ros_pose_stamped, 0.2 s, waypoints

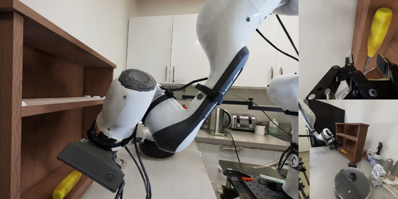R 665 137 117, 48 -40 -78, 87 16 46, 49. Camera 424 530 354, 19 -98 -4, -98 -20 5
pose: {position: {x: 0.6652, y: 0.1371, z: 0.1172}, orientation: {x: 0.649, y: 0.685, z: 0.022, w: 0.330}}
gripper: {position: 0.0491}

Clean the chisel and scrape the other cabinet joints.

pose: {position: {x: 0.6889, y: 0.1445, z: 0.1153}, orientation: {x: 0.641, y: 0.688, z: 0.014, w: 0.339}}
gripper: {position: 0.0490}
